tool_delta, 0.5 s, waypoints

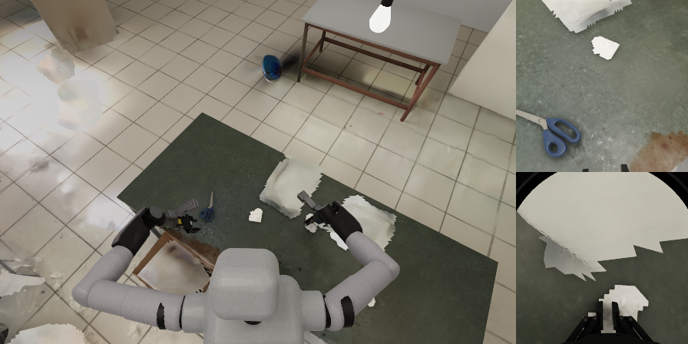R 259 1378 557, -15 96 24, 84 -1 54, 10. L -298 1272 494, 51 84 21, 38 0 -93, 40. Camera 1394, 0 85 53, 100 0 0

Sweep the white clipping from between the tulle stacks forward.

R499465501501499500499 L500500500500500500499
